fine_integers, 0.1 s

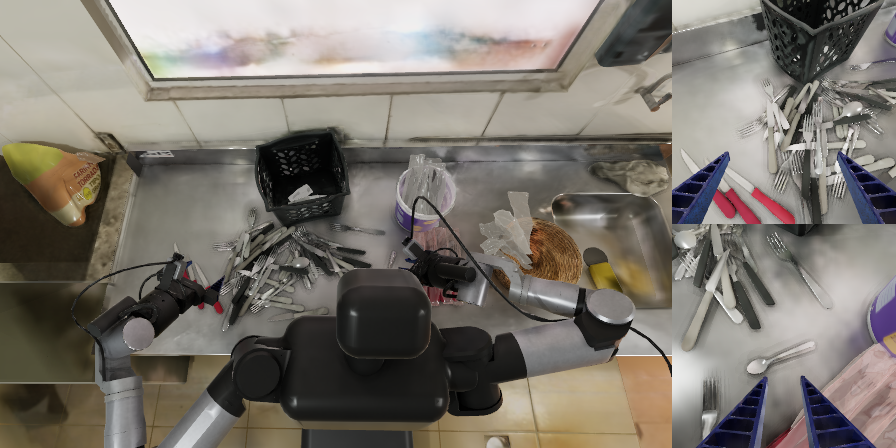R 299 -146 89, 39 51 -76, 77 -64 -3, 33. L 245 408 215, 74 -34 -58, -40 -92 2, 103. Camera -46 38 1219, 39 2 -92, 0 -100 -2
29904,-14643,8917,-24384,-11214,-8680,3293,24517,40757,21543,25706,-5282,13187,10340

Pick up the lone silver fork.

28171,-13701,9808,-25289,-12166,-6238,3197,24517,40757,21543,25706,-5282,13187,10340
